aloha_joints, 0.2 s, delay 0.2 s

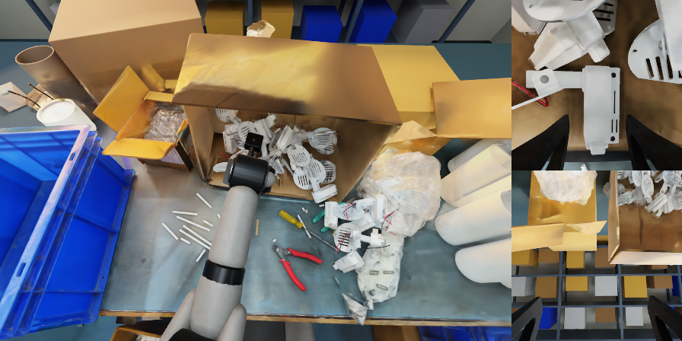R joints 52 71 127 -142 5 -67 -69, 279 -260 424, 78 -2 -62, 2 100 0, 89. L joints -1 -14 -15 -96 -21 77 -1, 535 69 49, 46 5 -89, -19 -97 -16, 47. Camera 240 39 590, 50 0 -86, 0 -100 0
[-0.014, -0.237, -0.255, -1.668, -0.369, 1.346, -0.010, 0.52, 0.911, 1.243, 2.218, -2.470, 0.093, -1.175, -1.198, 0.99]

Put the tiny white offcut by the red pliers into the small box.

[-0.075, 0.197, -0.554, -2.042, -0.248, 1.553, -0.229, 0.53, 0.911, 1.243, 2.218, -2.470, 0.093, -1.175, -1.198, 0.99]
